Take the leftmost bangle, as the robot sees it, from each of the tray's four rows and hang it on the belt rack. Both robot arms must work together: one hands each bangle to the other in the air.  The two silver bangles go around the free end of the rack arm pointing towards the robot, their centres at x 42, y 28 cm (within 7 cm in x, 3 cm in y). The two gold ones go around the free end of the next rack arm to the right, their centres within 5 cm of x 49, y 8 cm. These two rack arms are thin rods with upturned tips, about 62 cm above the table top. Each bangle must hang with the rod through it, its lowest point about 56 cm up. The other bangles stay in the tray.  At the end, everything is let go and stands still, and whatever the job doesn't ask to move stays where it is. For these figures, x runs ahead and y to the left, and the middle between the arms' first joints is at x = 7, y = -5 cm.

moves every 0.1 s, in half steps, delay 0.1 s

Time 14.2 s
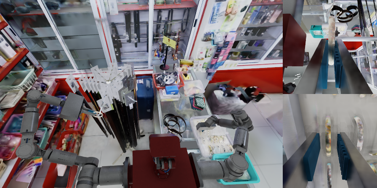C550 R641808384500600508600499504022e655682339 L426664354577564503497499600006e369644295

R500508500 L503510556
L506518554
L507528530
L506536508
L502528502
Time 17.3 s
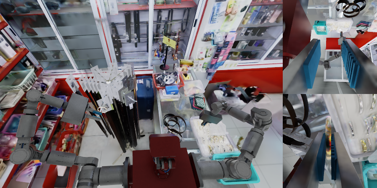C550 R631766380485599494595513471006e660661330 L440652340576564501498501600027e370639287

R410430464481534519495 L614516459502498500500
R405432466481534519495 L616520459
R406432464479536519495 L615530473
R408432464479536519495 L615540487
R408432464481534517495 L610554505
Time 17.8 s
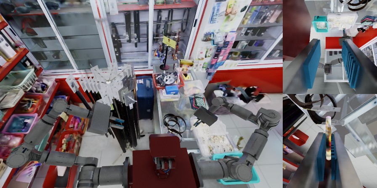C550 R606747370463592485575520436006e660654327 L471657330577564503497499600027e373634284

R406432464481534517495 L605564519
R406432464481536519495 L599570528
R407432466481536519495 L594572536498498500500
R407432466481536519495 L594574536
R407434466481536519495 L594576536
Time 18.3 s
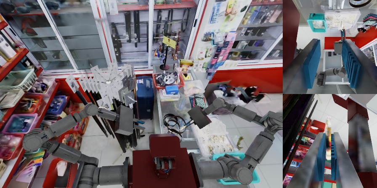C550 R577727359441579485542514410006e660647322 L502676337577564504496499600027e389625299

R407432466483534517495 L591574534
R408432464483534517495 L589572532
R411436466483532517495 L569556525
R415438468483528515495 L551542518
R433452475492514508495 L526522509
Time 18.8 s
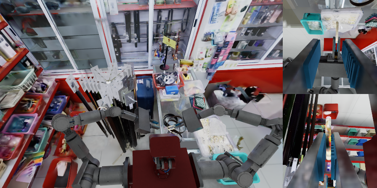C550 R552709350425566495508502400006e658639316 L524693345576564503496500600027e407627318

R451464480e464460494 L506506500
R476482489e478474495
R496496498
hold
hold
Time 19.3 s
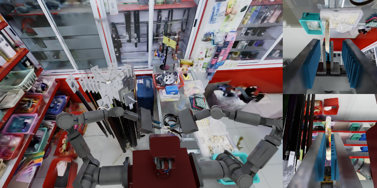C550 R544703345424565496505500400006e653632315 L526695346576564503496500600027e411628320

hold
L512508497
L526518491
L530524491502498500495
L528524495500498500495
L524520499500500500494
L520516501500500500495
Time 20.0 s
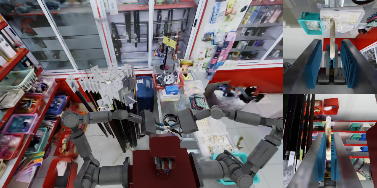C550 R544703346424565496505500400006e653632315 L532699344576564504495499600023e415628323

L510510498500500500479
L502502498500500500480
L500500500500500500494
L500500500500500500494
L500500500500500500494
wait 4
R500500500500502500517
R500500500500500500517
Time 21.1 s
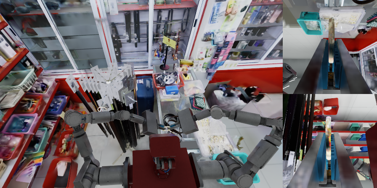C550 R544703345424565496506500400006e653632315 L534701345577564504495500600006e417629324

R500500500500500500506
hold
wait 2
R530500501 L488474505
R560500503 L476446509500498500494
R594508506510484492500 L461418516500476500494
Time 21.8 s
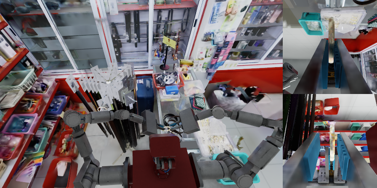C550 R548703346424564496505500400022e656634313 L533699345576565504495500600006e416627321

R616518509519466485500 L453400520500458500494
R613542515519464483500 L443396527504454500494
R607566517519464481500 L435404531504452500494
R603576521519462481500 L422420541502452500494
R599582520519462481500 L410436550502452500494
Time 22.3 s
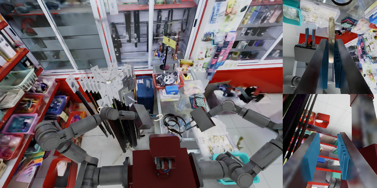C550 R577714349437577486537514408022e665643311 L518673352569564533456500590006e413612291

R599582518519464481500 L405460554502452500494
R599580518519462481500 L403476556502454500494
R599580518519462481500 L422486547502474500494e485502475
R599580520519464481500 L440494535502494502494
R599580520519464481500 L469500517
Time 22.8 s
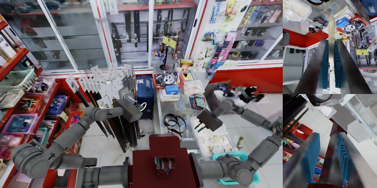C550 R604735355458589483571520432022e667649315 L494665365554563555429499570006e413608273

R599582518519462481500 L494500504
R597582518519462481500
R597584518519462481500
R585596518519462481500
R571604515519464481500 Le490504508
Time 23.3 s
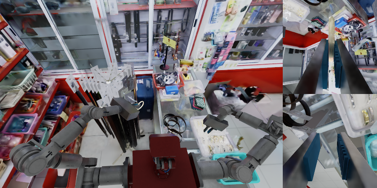C550 R631758361481598490593514466022e669656317 L492665367553563556428499570006e410609274

R552616510521462481500 Le490504508
R534622506521462481500
R518622501515468485500
R504620498511474488500
R498596496504486494500
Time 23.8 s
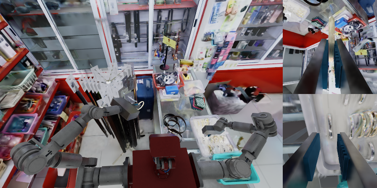C550 R642790364499600504600501499022e667665324 L492665366553564556428499570006e410609275

R498572496
R500538498
R500508498
hold
hold
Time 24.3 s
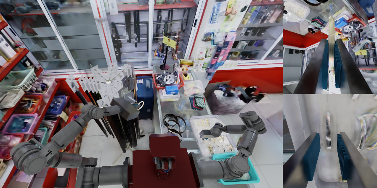C550 R642803363501600504600499503022e663673331 L492665367553564556428499570006e409609275

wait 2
R498512500 L483496513
R498522502500496500500 L467490529
R500522500 L460494536
R500520498 L458498538
R500518498 L458500538
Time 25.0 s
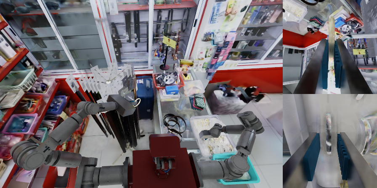C550 R642806363500600505600499505022e662675332 L486663371553564556428499570006e406610278

R500516500 L458502538
R500508500 L462512536
L466520537
L483526521
L498532508
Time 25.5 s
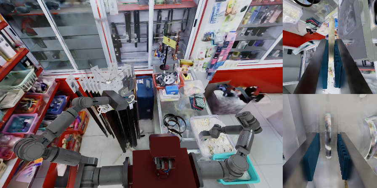C550 R642809363500600505600499505022e662677333 L475666382553564555428499570006e400614285

L502526504
L502520502
R500500500502500500478 L500510500500500500514
R498500500502500500478 L500502500500500500510e492506506
R500500500500500500495
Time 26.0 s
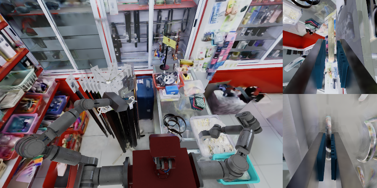C550 R642809364501600506600499505006e662677333 L475672383553564555428500570015e398615287

R500500500500500500495
R500500500500500500495
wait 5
R502486500 L492494494
R504470500 L487486487
R502450502 L483478481
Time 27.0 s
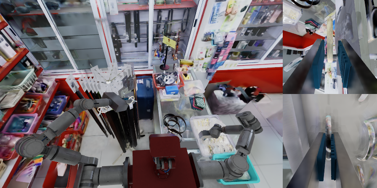C550 R642807364500600506600500505006e662675332 L474671382553564555428500570016e397616287

R500436500 L481474479
R498406502496510506495 L496468466
R498384502492520510495 L514464451
R478380497485532515495 L543468444500510500511
R458382496481538519495 L565476441500522500511
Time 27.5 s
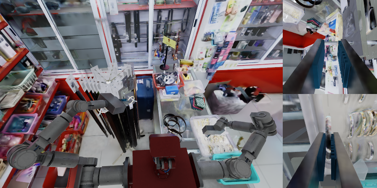C550 R641784363496600500600504494006e666662324 L474663373554564555429500571020e396615279

R436392491479540519495 L571482439500528500500
R419404486479540519495 L573486439500530500500
R407416484479538519495 L577504445500532500500
R399422483481538519495 L578522449500532500500e500510550
R397426481481538519495 L572544461500532500500e499516568
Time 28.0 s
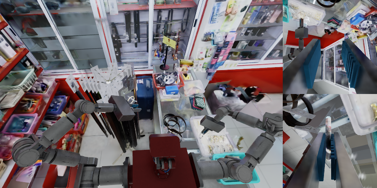C550 R623759359477596487590516459006e666654319 L492659358566564540449499586026e397615281

R397426483479538519495 L565560473500532500500
R397426483479538519495 L563568477498532500500
R397426483481538519495 L561572479498532500500
R397426483481538519495 L559574481498532500500
R397426483479540519495 L559576481498532500500
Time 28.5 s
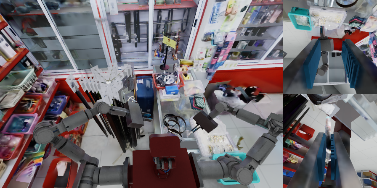C550 R595739355454587482563518425006e663648319 L510676350574564518477499597026e399620302

R397426481479540519495 L555570482498522500500
R397426483481538519495 L549560484498514500500
R399426483481538519495 L537546488498506500500
R397426483481538519495 L528534491
R401428484481536519495 L516518497
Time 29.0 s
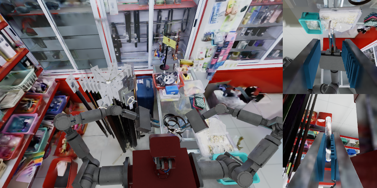C550 R564717350431572490523508403006e660640315 L525693347576564504495499600027e407628319

R405430484483534517495 L504504498
R424444489492518510495
R444460492
R472480495
R494496498
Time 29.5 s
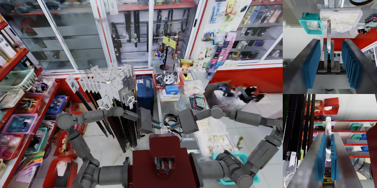C550 R544703346424564496505499400006e653631314 L526695346576565504495500600027e409629321

hold
hold
L510510496
L522520493
L524522493500500500495
L524520497500500500495
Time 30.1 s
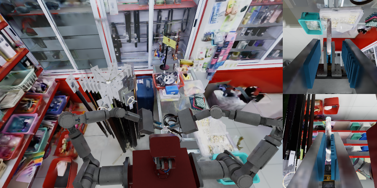C550 R543703346424564496505500400006e652631314 L529697345576564504495499600025e411629322

L520518499500500500494
L518514501500500500495
L510508500500500500479
L502504500500500500480
L500500500500500500494
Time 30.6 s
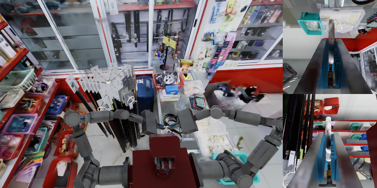C550 R543703346424564496505500400006e652631314 L533701345576564504495499600006e416630325

L500500500500500500494
L500500500500500500494
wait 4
R500500500500500500516
R500500500500500500516
R500500500500500500506
hold
hold
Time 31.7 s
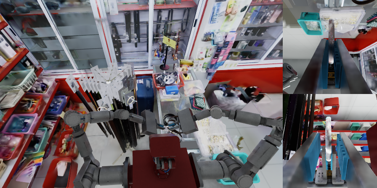C550 R543703346424564496505500400021e653631314 L533701345576564504495499600006e415630324

hold
R528500501 L480482491
R558500503 L463464484
R588506504508486492500 L443442479
R610512503515472487500 L429426473
R612536499515466485500 L423420471
R608558497517464485500 L421418470
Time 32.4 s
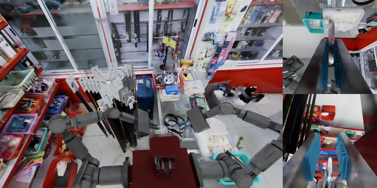C550 R561704346428569492516506401021e661637308 L522690340577564503495501600006e404626315

R602568495517464485500 L419420470
R600572492517464485500 L415422470502502500494e431514437
R600574494517466483500 L409430476e430528447
R600574494517466483500 L403440480
R600572494517464485500 L397452485
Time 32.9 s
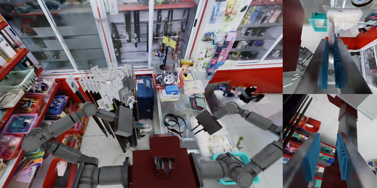C550 R592724345446582482554517418021e669646307 L496668331576564503496500600006e384628296

R600572494517464485500 L388460491
R600574494517466483500 L388470499500502498494
R600574494517466483500 L386478501
R598572492517464485500 L384488507
R600574494517464485500 L383494513
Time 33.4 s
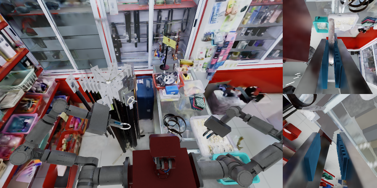C550 R620744344466592482581519445021e673652304 L466659330577564502497500600006e370640287

R598576494517466483500 L387506521
R594580494517466483500 L389514525
R582592496517464483500 L395520529
R568602497517464485500 L402526532
R548610496517464485500 L425522527
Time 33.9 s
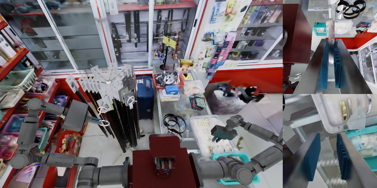C550 R645767344488599489597510479021e676659302 L436661337577564503497499600006e363651286

R532616497519464483500 L445518518
R514618495513472487500 L472508509
R504614498508480492500 L494502502
R498592494502488496500
R498568492
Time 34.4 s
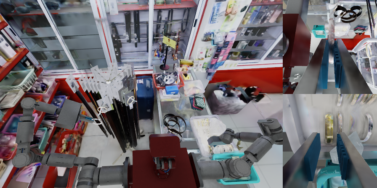C550 R651795343500600500600500503021e674666314 L425664340577564503497499600006e362653287

R498536494
R500508498
R500500500
hold
hold
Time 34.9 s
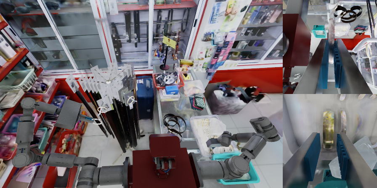C550 R651803342501600500600499505021e672671319 L425664340577564503497499600006e362653287

R498504500500504500500
R494510502500508500500
R496506502
hold
hold
hold
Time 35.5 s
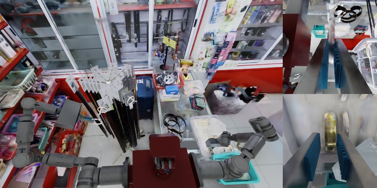C550 R650804342501600500600499502021e672672320 L425664340577564503497499600006e363653288

R500512498 L501498524
R502522498 L500496548
R500520498 L501500556
R500516500 L503502558
R500508500 L505510558
L506516554
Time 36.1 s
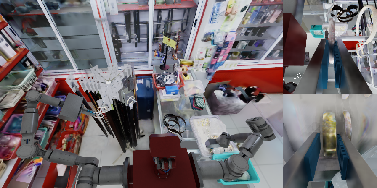C550 R650809342501600500600499502021e671675322 L426664353577564503497499600006e367647294

L505526530
L506536510
L504530502
L502520502
R500500500500498500479 L500510500500502500514
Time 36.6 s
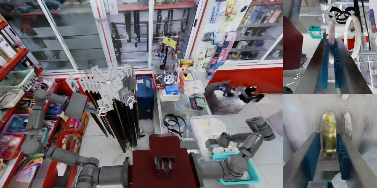C550 R650809342501600500600499502021e671675322 L427671359577564502497500600006e369647298

R500500500500498500479 L500502500500502500510
R500500500500500500486
R500500500500500500486
R500500500500500500486
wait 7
R502486500 L488490499
R504472498 L476480499
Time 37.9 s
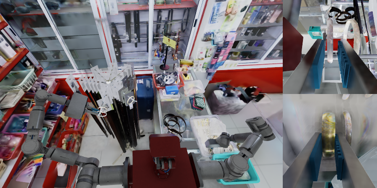C550 R650808343501600500600499502014e671674321 L426671359577564502498499600016e369647299

R504454502 L466466494
R502442502 L460454490
R498414504498506504490 L486434463
R500394500496512506490 L513416437
R482386503489526512490 L551432430502500500519
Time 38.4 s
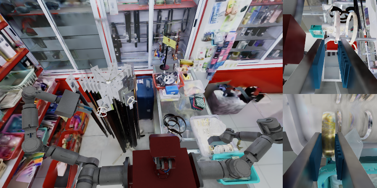C550 R651794343500600499600500501014e673665315 L420662356577564502497501600016e371644299

R466384504483536517490 L583458432502500500519
R442394503483538517490 L601484442502500500506
R422404505483536517490 L608504453
R412418502483534517490 L612512453
R400428502483536517490 L612514457
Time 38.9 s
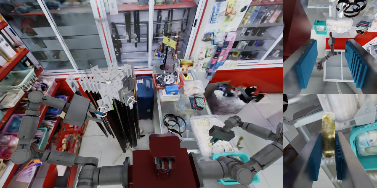C550 R639765342483598487595512470014e675655304 L442653339576565501497501600035e369641288

R398432503481536517490 L612518461
R396432503481536517490 L612522467
R398432503483536515490 L611534481
R398432503483534515490 L610544493500498500500
R398434503483534517490 L606554509
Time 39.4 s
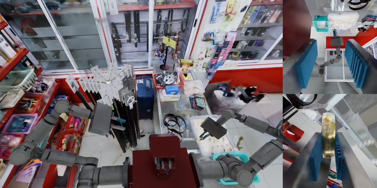C550 R609744344460590481572517433014e670649309 L476659329577564503497499600035e374635288

R398434503483536517490e490488508 L599562522
R398434503483536517490 L595568530
R398434503483534517490 L593570534
R398432503481536517490 L590572536
R398432503483536517490 L590574536
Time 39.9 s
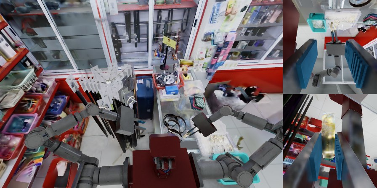C550 R583728345442580483545514412014e666645311 L500674336577564504496499600035e386628300

R398434503483534515490 L589572534500498502500
R398432505483536517490 L585570532
R402436504485532515490 L567554523
R406438504485528513490 L549540516
R426452503494516508490 L526520507e521516527
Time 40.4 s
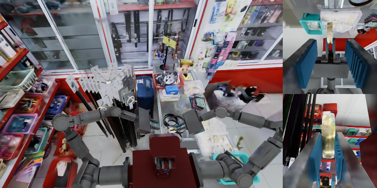C550 R553708346425566495508501400014e658636312 L524693345576565504495499600035e406628319

R446466500 L506506500e502510510
R472482499
R494498498
hold
hold
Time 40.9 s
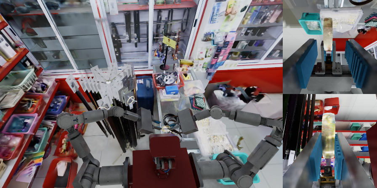C550 R543702345424564496505500400014e651630314 L526695346576565504495499600035e409630322

L510510496
L522522493
L526526495500500500495
L526526497498500500495
L522520499498500500494
L518516499
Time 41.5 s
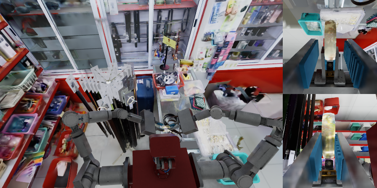C550 R543702345424564496505500400014e651630314 L532700345576565504495500600030e413631325

L510508498500500500471
L502502500500500500472
L500500500500500500486
L500500500500500500486
L500500500500500500486
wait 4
R500500500500498500520
R500500500500498500520
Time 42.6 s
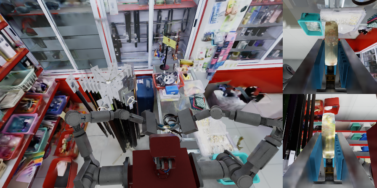C550 R543702345424565496505500400014e651630314 L533702345576565504495500600014e416632326

R500500502500500500509
hold
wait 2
R526500501 L488472505
R554500502 L478444509500496500490
R574498503 L465416512502476498490
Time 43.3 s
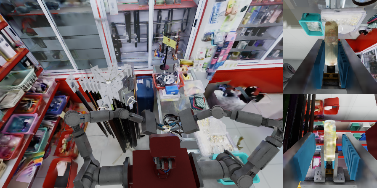C550 R545702346424564496505500400033e653631313 L532701345576565503496501600014e415631326

R582498504 L457398516502458500490
R584494504500502500508 L447394524502454500490
R584490500498502500508 L439398527502452500490
R580484498500500500507 L424416537502452500490
R580480494500500500505 L410432548504452500490
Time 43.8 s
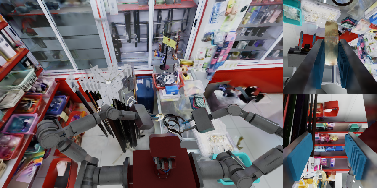C550 R567701346424565496505500400041e667640301 L520675350570564530460501592014e411613296

R570482493500500500505 L405456554502452500490
R558484497 L401476558502454500490
R530492499 L420488546502474500490
R506498500 L442494533502494500490
L471500517
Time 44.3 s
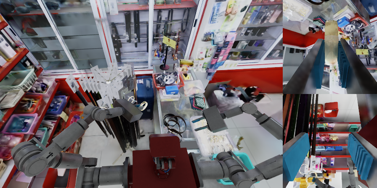C550 R583697345424564496504500400049e674647292 L495664364554563556428500570014e411609274

L492500504e488504509
Le494502508
hold
hold
hold
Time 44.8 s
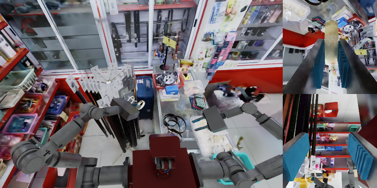C550 R583697345424564496504500400049e674647292 L492664366554563556428500570014e407610276

L483500513
L465500526
L458500536
L458502538
L460512536
L466520535
